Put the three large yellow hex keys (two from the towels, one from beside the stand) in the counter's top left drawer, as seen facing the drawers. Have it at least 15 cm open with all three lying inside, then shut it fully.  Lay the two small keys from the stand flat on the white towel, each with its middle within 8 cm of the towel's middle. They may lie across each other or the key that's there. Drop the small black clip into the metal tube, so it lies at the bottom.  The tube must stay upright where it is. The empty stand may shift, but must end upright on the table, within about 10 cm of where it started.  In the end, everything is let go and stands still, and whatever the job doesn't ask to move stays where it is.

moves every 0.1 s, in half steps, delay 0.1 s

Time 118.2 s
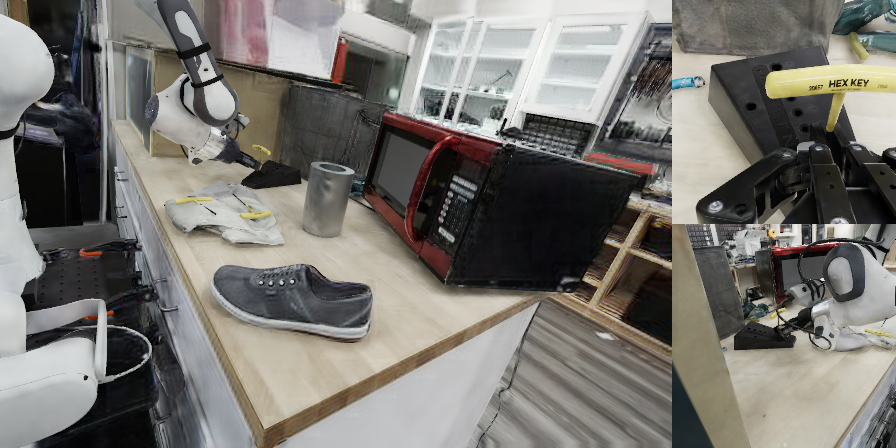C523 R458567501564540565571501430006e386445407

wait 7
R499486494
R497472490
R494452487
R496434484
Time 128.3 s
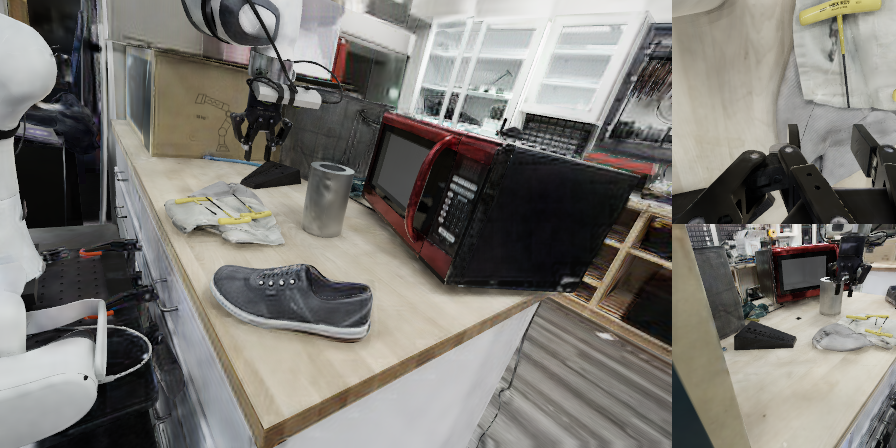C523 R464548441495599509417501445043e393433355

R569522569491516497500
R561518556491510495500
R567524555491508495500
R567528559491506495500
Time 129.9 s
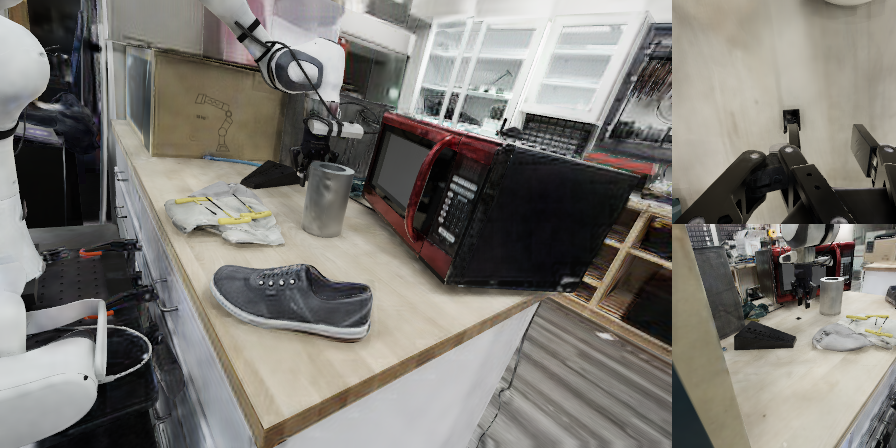C523 R497565466503600498411502455043e398453414

R507496531503506508500
R502496530503508510500
R502496528503508510500
R502496526503508510500
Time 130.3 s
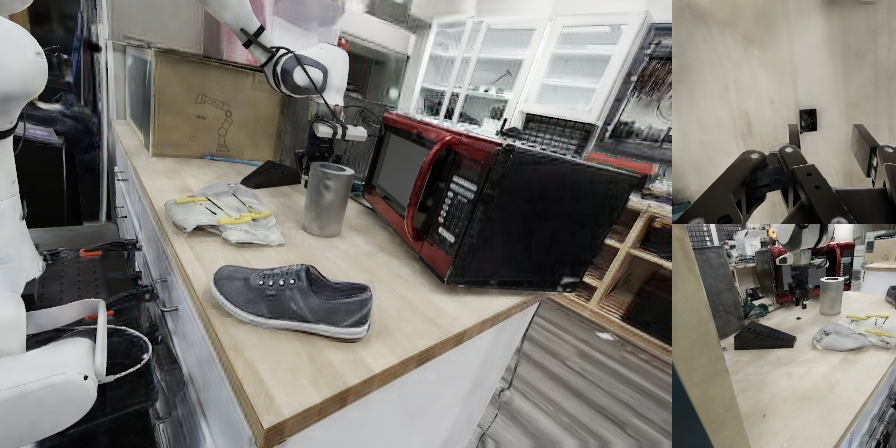C523 R500567469503600498411502455043e400456417

R500494524503508508500
R495490521503506508500
R490488518503506510500
R486486516503508510500
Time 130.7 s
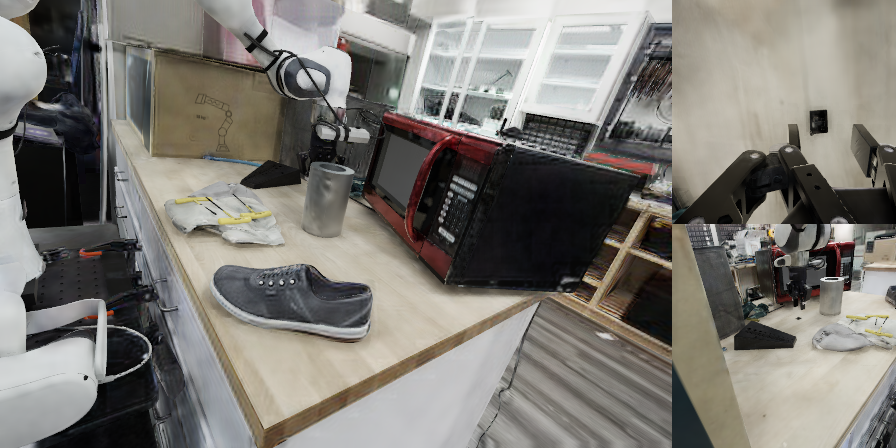C523 R501568470504600497411502455043e401458418

R486486516503508510500
R486486514505508509500
R490488512503506508500
R491490507503504506500
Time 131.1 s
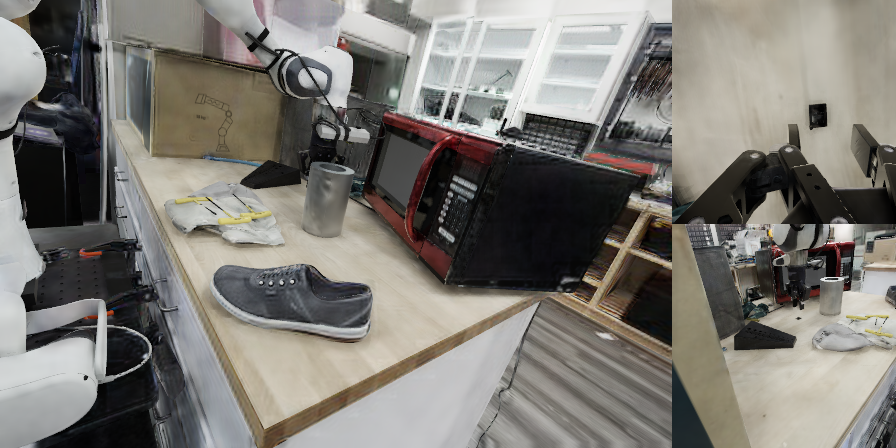C523 R501567471501600498410500456043e402459418

R493492505
R494494503
R494496501
R496496499
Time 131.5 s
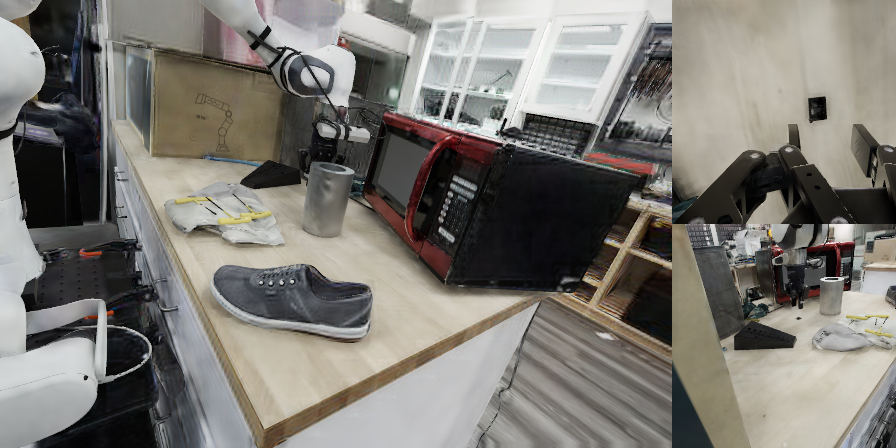C523 R500566472499600498409499458043e403459418

R495498497
R497498496
R497500496
R497502496
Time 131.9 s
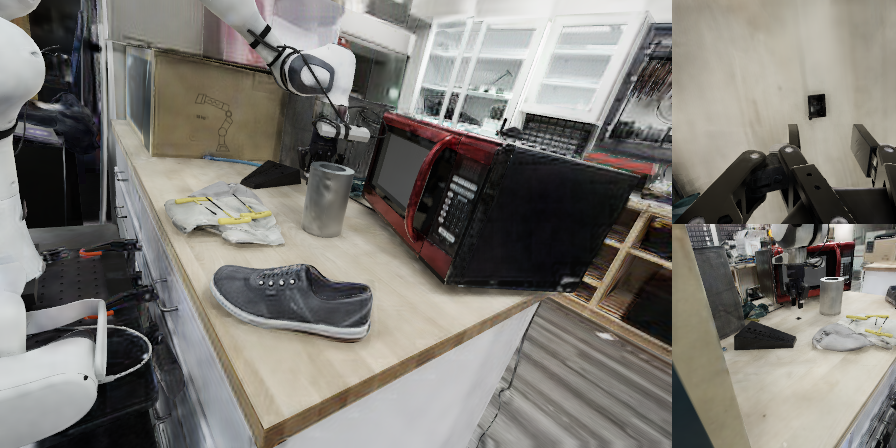C523 R500566472499600499409499458043e403458418

R497502496
R497502496
hold
hold
hold
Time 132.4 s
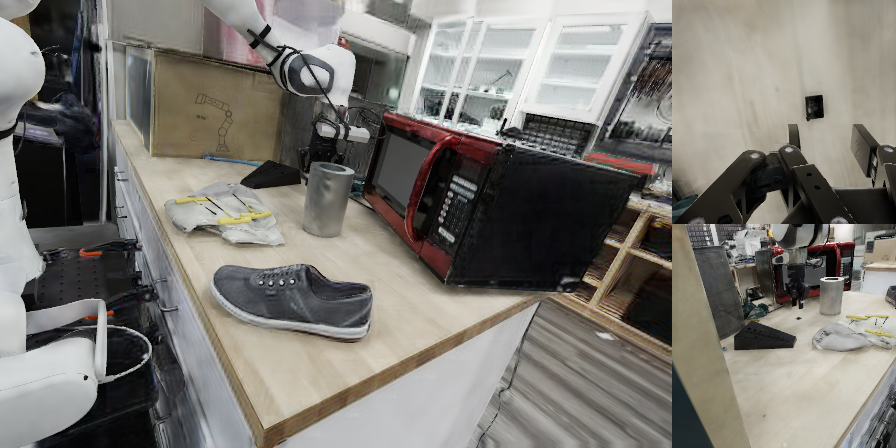C523 R500566472499600499409498458043e402458418

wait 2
R502506500497496496500
R502514500495494497500
R504518499493492495500
R508522497493488493500
R512526496491486491500
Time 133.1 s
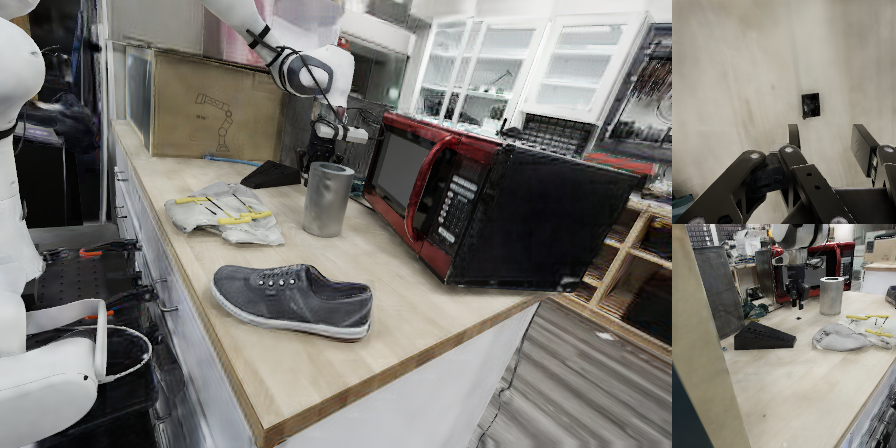C523 R498567472498600498410498457043e402458418

R516524498493488491500
R518526497490488489500
R518528497490486489500
R518528499490486489500
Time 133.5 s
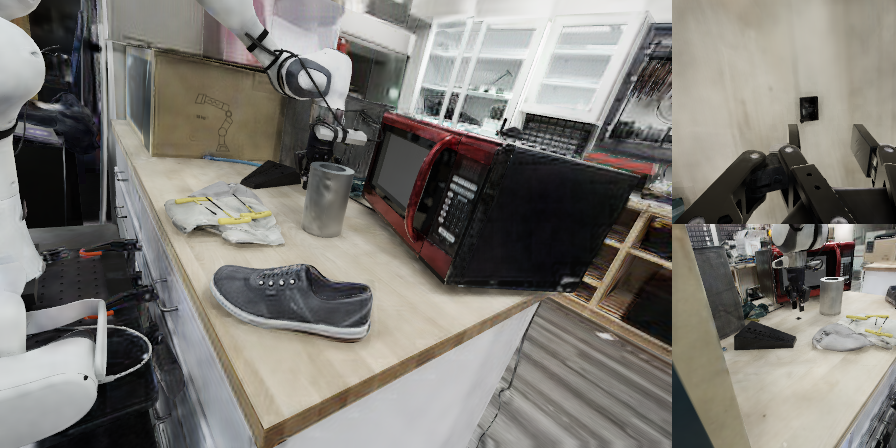C523 R498569472499600496411497454043e402459418

R518530499490486489500
R518530499488486490500
R520526499490486489500
R520526499493488491500
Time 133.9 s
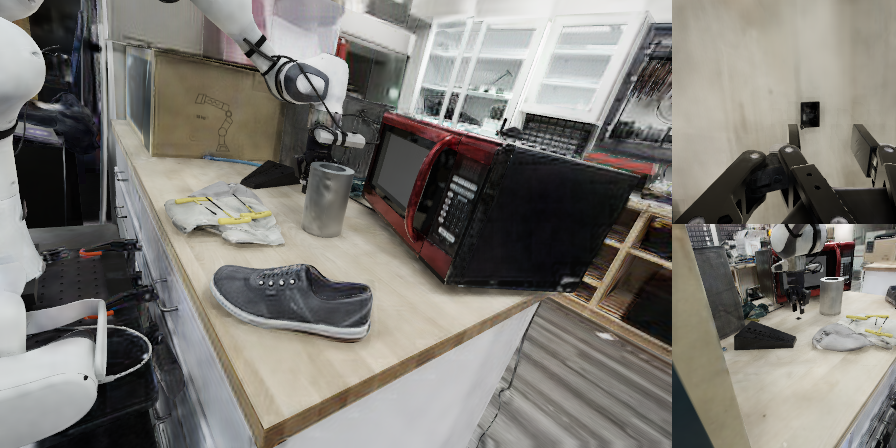C523 R498572472501600493413497450043e402460420

R520526499495492491500
R520526499495494491500
R520528499495494493500
R520530499495494493500
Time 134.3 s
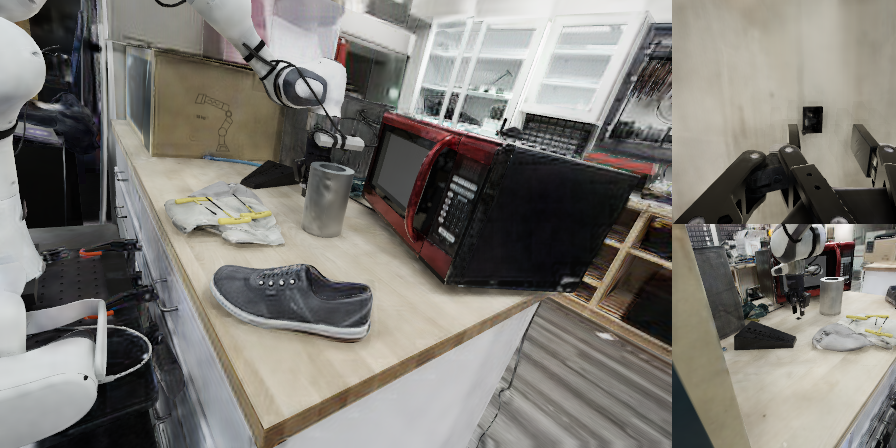C523 R498574471502600492414497449043e402461421

R520532499497494492500
R520532499497494492500
R520532499497494494500
R518532499499496494500
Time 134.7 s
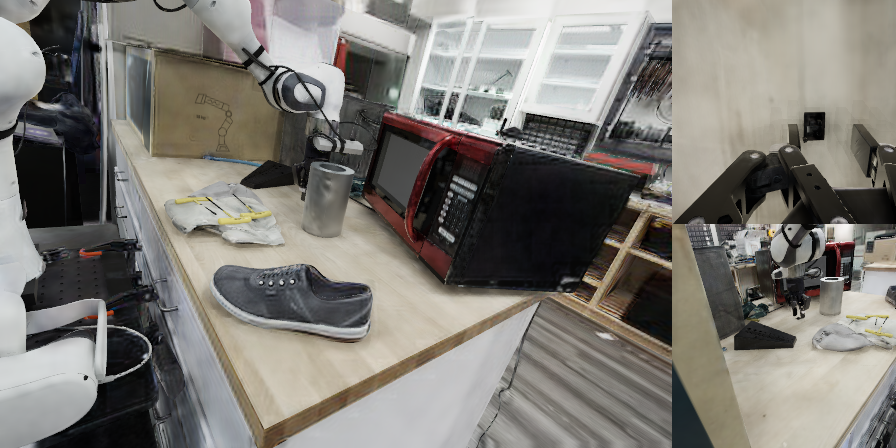C523 R498577471503600491414498448043e402463422

R520530501499496494500
R521532503499496496500
R519532503
R519532505
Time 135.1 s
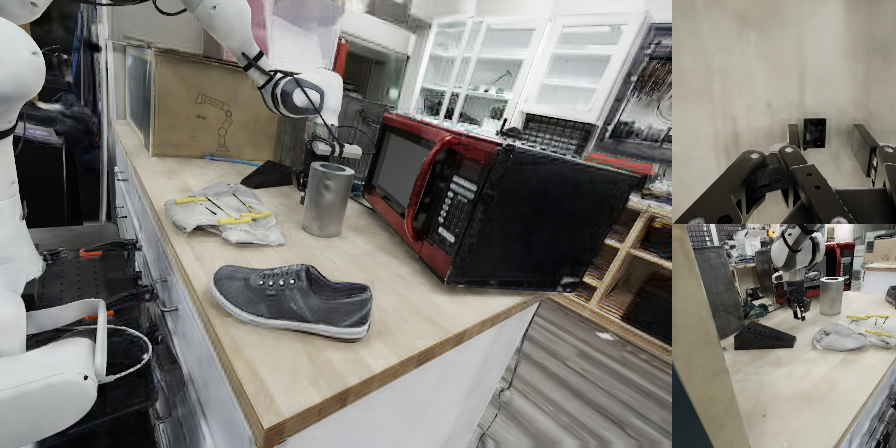C523 R498579470503599490415497448043e402464423

R521538505
R521544505
R519550505
R519556503
R500500500500500500500
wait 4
R500498500
R500498500500500500460
R500498500500500500460
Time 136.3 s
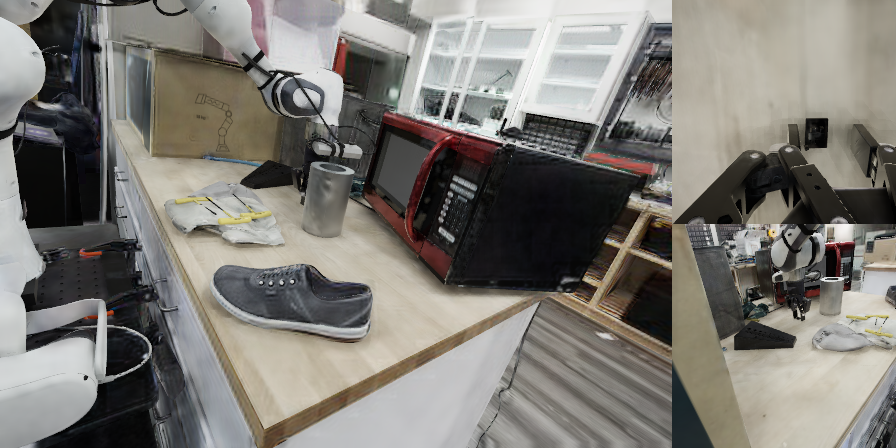C523 R499580471503599490415498448042e403464423

R500500498500500500460
R500500498500500500469
R500502498498498500478
R500502498498498500484
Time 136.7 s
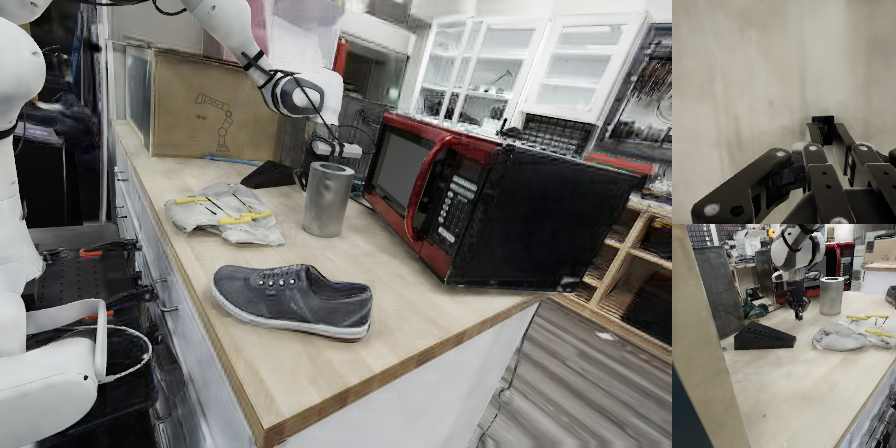C523 R498579471503600491414498448016e402463423

R502502498500498500484
R504502499500498500484
hold
hold
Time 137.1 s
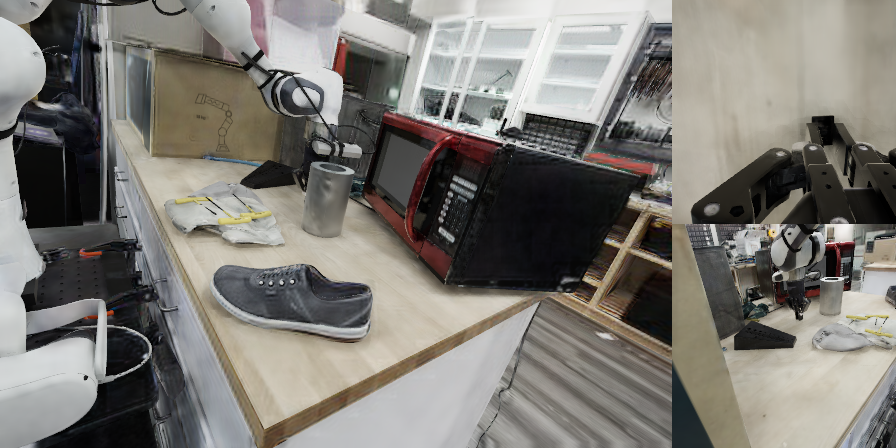C523 R498579471503599490415498448016e402463423

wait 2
R502486502
R502472502
R500428502
R496384503
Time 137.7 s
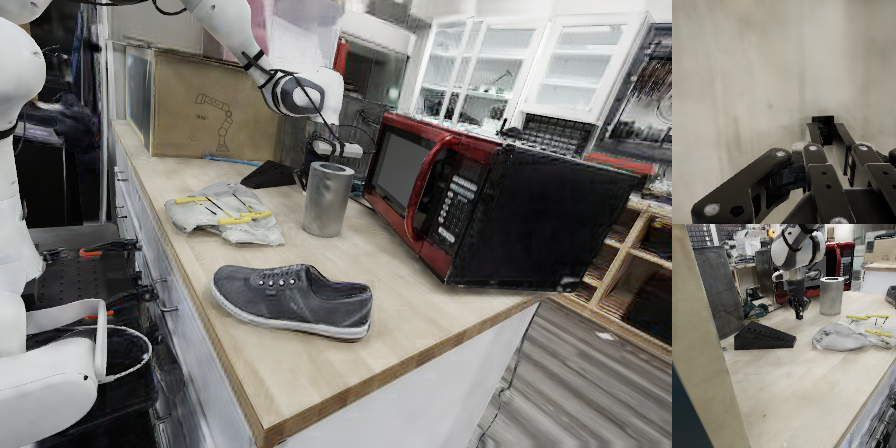C523 R499578470503599490415498448016e402463422

R495350491
R496336476
R499338454e489418415
R503348437e494422408
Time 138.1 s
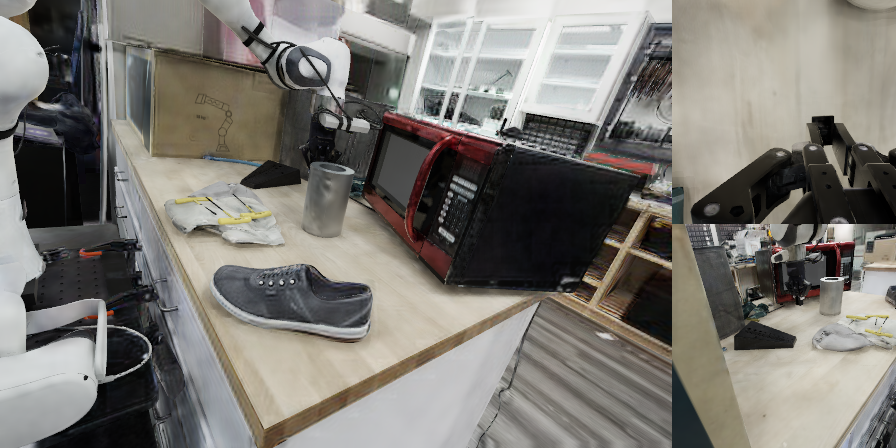C523 R500560469503600491416498446016e399456417

R508366416
R511380399500506500490
R508416404500506500490
R502448421
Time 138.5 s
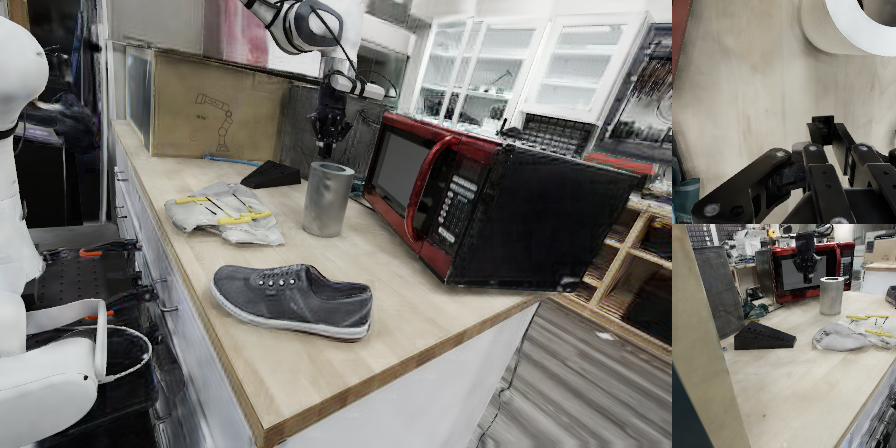C523 R503540458503600491415498447016e399447406

R497474440
R497486456
R499490464
R502490469
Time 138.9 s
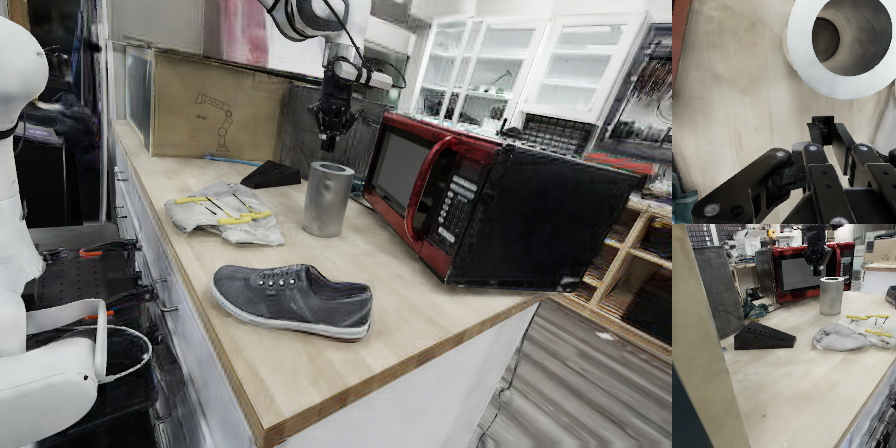C523 R503535449502600491414497449016e398443400

R504488473
R504486475
R504486475
R506484475
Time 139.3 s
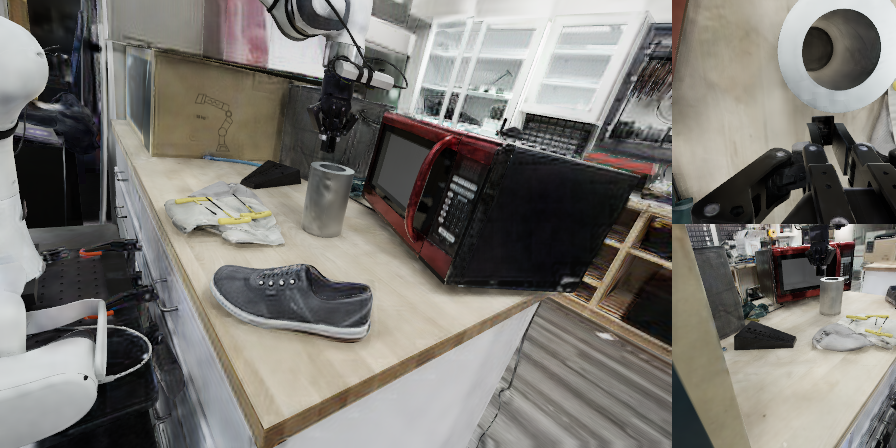C523 R503535446501600491414497449016e398442398

R505486481
R504488485
R503490491
R503490493
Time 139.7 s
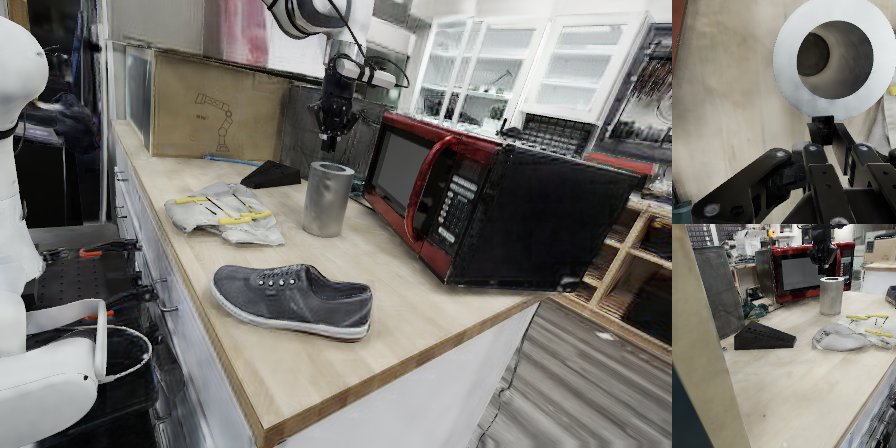C523 R503535444501600491414496449016e398442397

R505490493
R505490493
R504490497
R502494500
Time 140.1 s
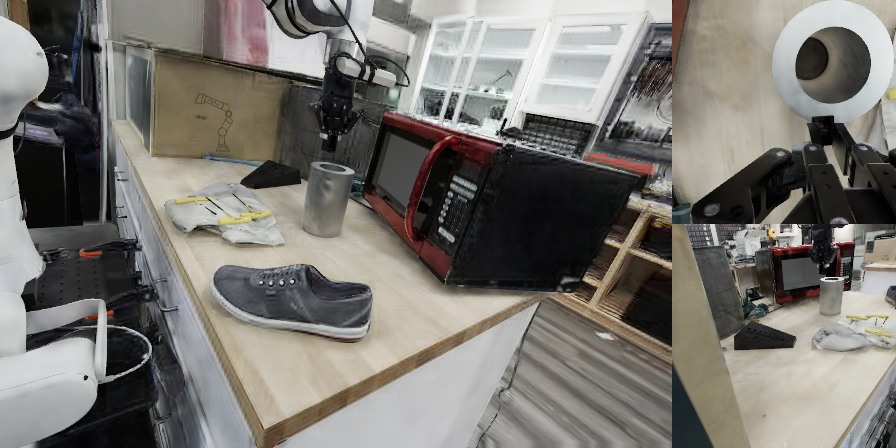C523 R504534443502599490415497448016e398441396

R501498504
R501502504
R503504504
R502502502
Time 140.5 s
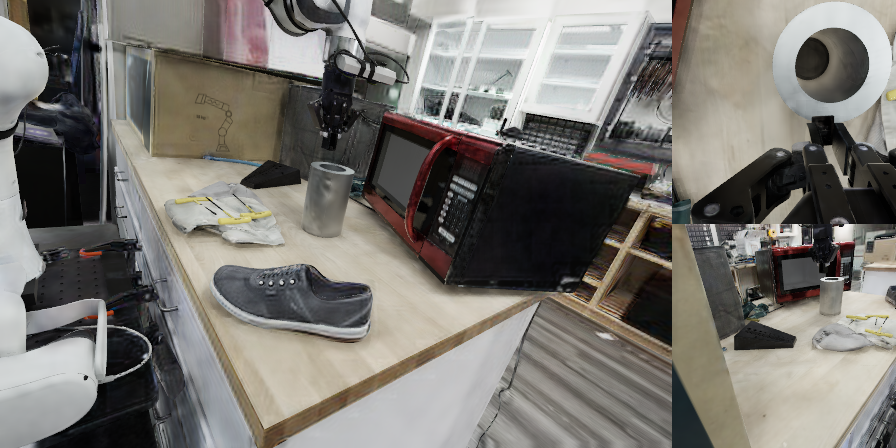C523 R504533443503600491415498447016e397441395

hold
hold
hold
hold
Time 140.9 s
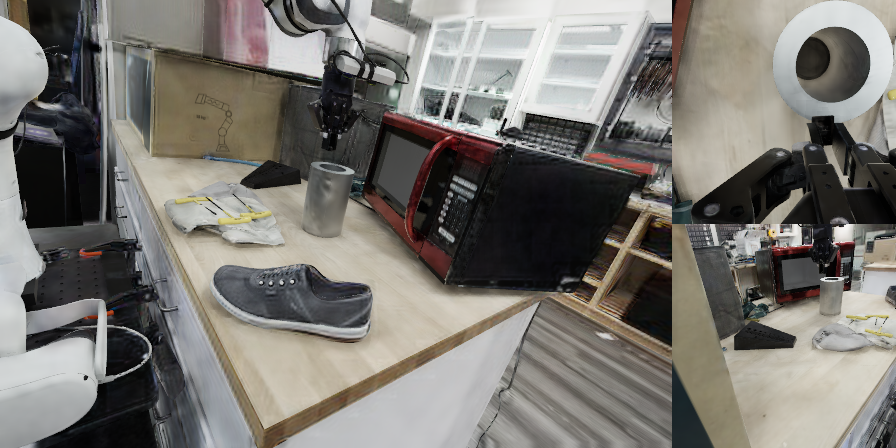C523 R504533443503600491415498448016e398441395

hold
R510510472
R520520446
R524528428
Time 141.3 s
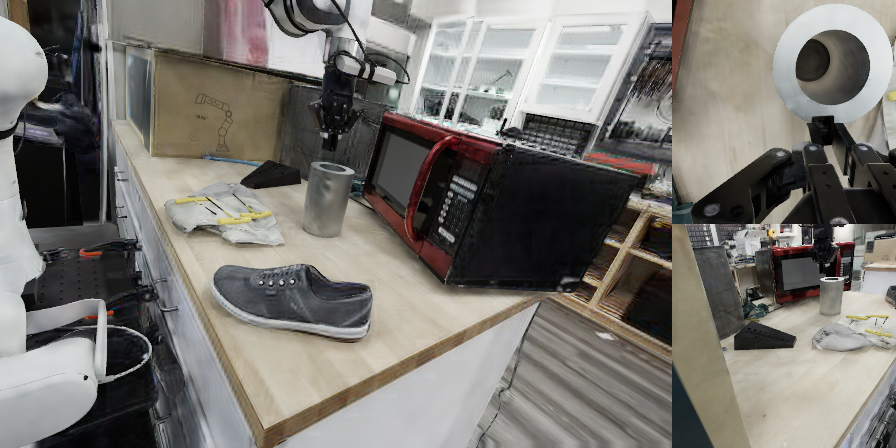C523 R504534441503599491414498448016e398440394

R518526433
R512522448
R503512469500494502490
R501506482500494500490
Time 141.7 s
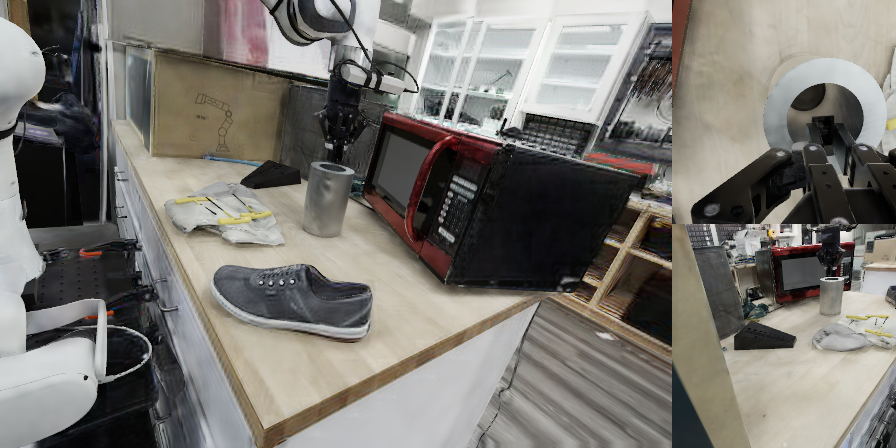C523 R508538432503599490413498451016e399440393

R501502490500492500516
R499500492502494500516
R499500494502494502516
R497500494502494502509
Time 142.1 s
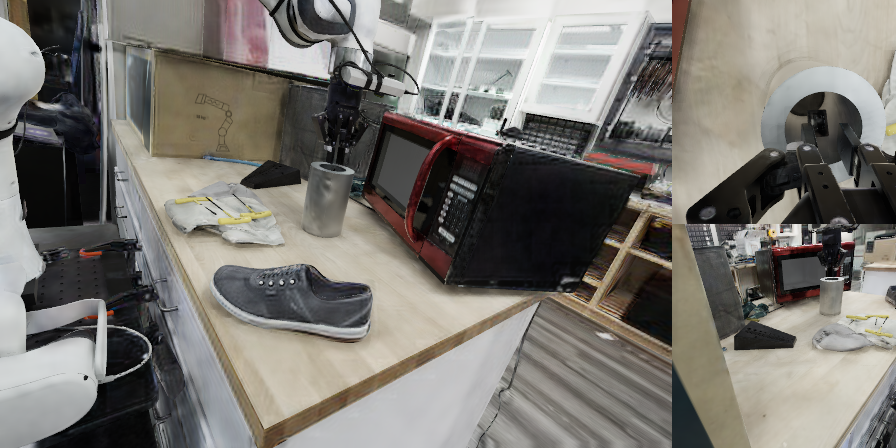C523 R508539431504599490413498450031e399440393

R497498494502494502500
R499498494502494502500
R497498496
hold
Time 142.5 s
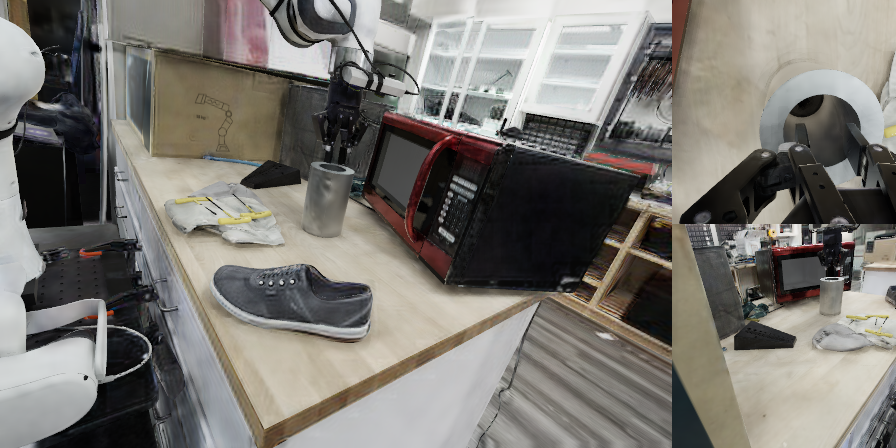C523 R508539430503599490414498449032e399440392

R496500503
R497502507
R497502507
R488456514500500500526
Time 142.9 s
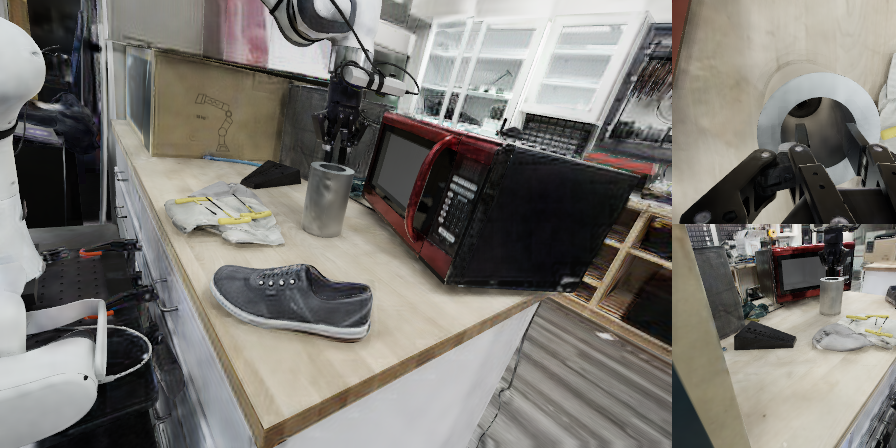C523 R508538430503599490415498448032e399440391

R480410517500500500526
R458374531500500500540
R439354537498504500540
R447388526496506501535
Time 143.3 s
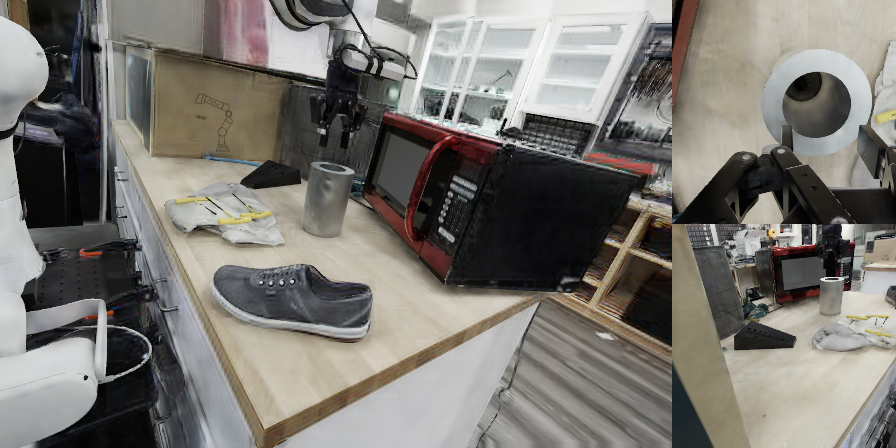C523 R505529435504600492416499446057e397438388

R465432509494506501527
R486470490492508501518
R497490482490508501509
R502494484490508499500
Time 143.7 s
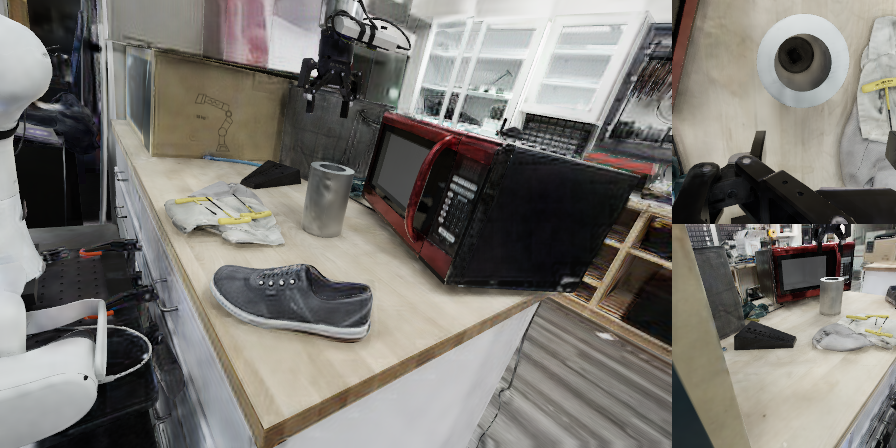C523 R499518439504600495416500445087e394435381

R502494486490508499500
R502494490492506499500
R503494495494504499500
R504494499
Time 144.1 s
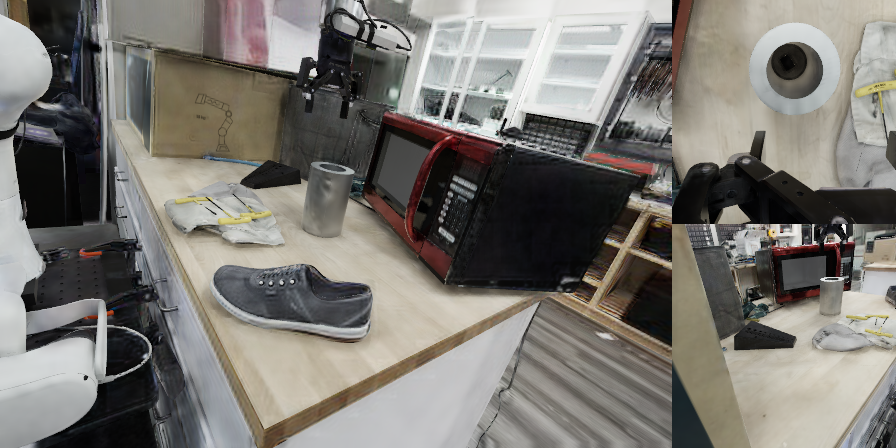C523 R499518437503600492415498447088e394435381

R504496501
hold
hold
hold
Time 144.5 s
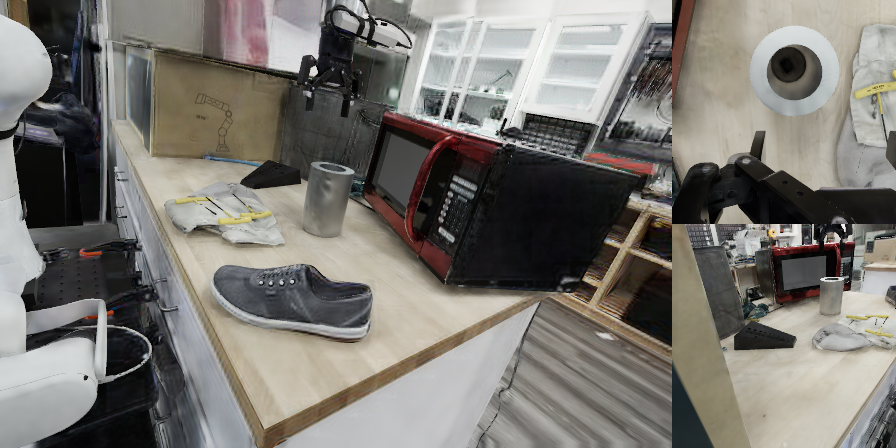C523 R499517437504599490415498448088e394435382

hold
hold
hold
hold
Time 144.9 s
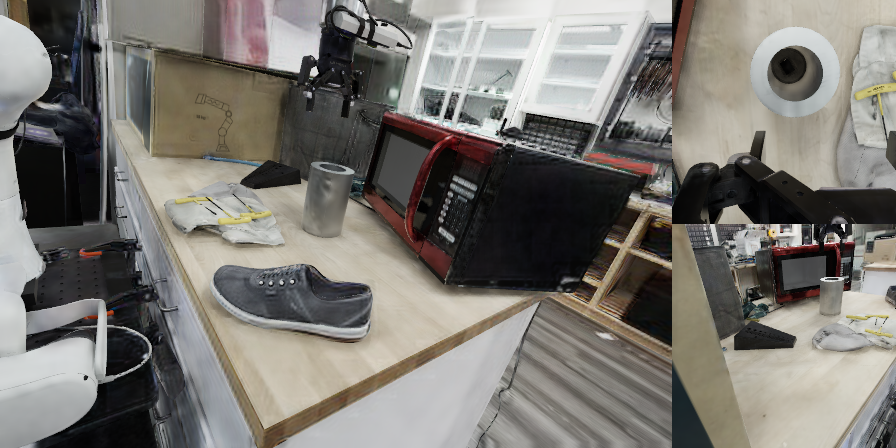C523 R500517437504599490414498448088e395436383

hold
hold
hold
hold
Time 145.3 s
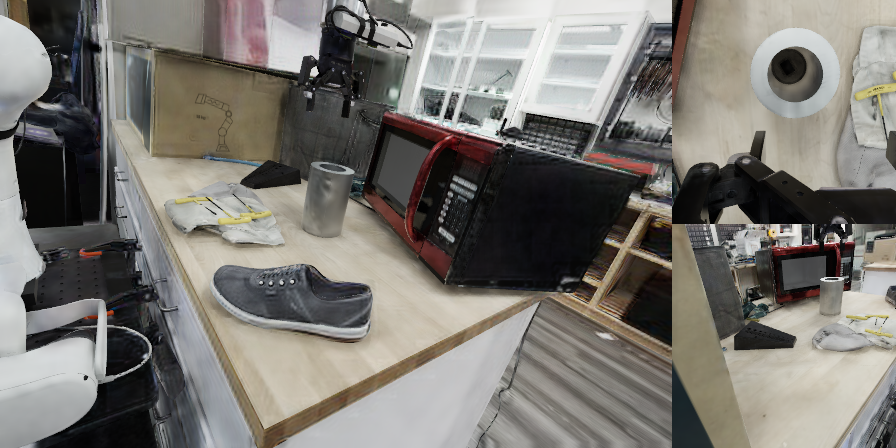C523 R500517437504599490414498448088e395436382

hold
hold
hold
hold
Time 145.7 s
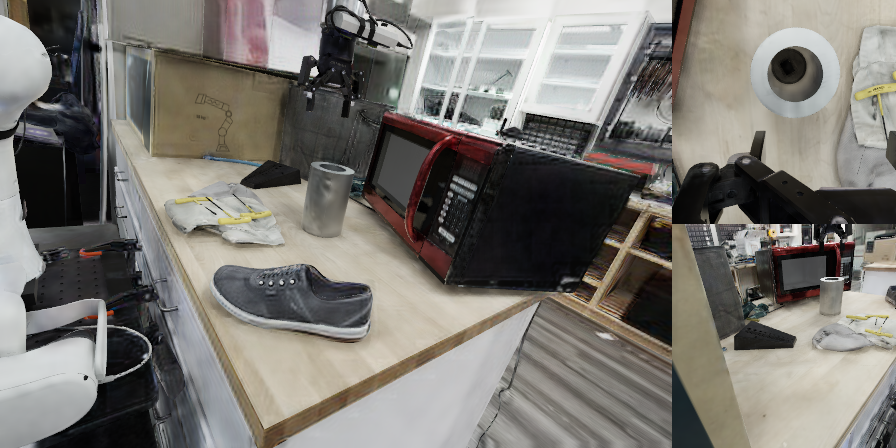C523 R500517437504599490414498448088e395436382

hold
hold
hold
hold
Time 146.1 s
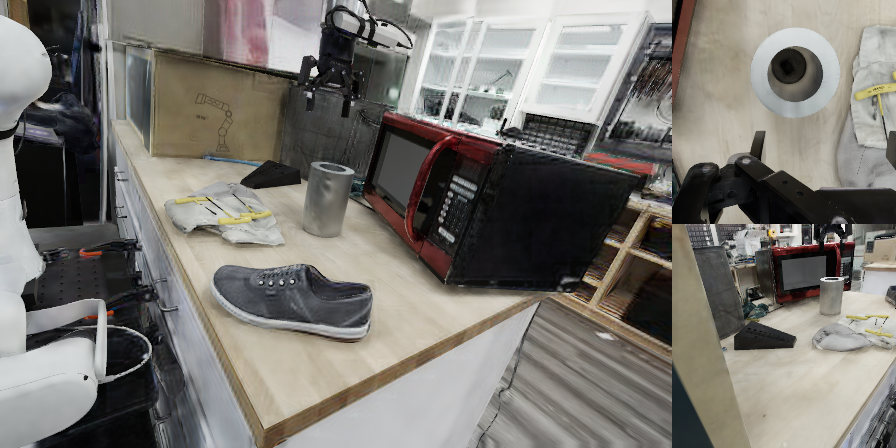C523 R500517437504599490414498448088e395436382

done
